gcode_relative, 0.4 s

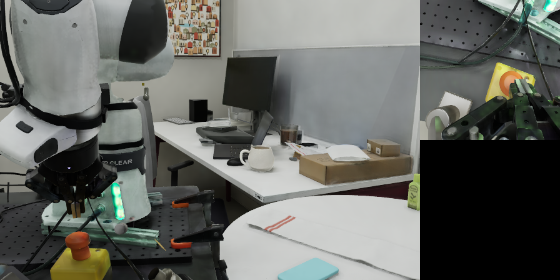R -31 -239 260, -10 49 -86, 98 19 0, 0. Camera 118 -830 486, 9 98 -20, 100 -10 0

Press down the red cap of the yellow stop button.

G91 G1 X-2.5 Y9.5 Z-10.8 A0.0 B0.0 C0.0 S0.0
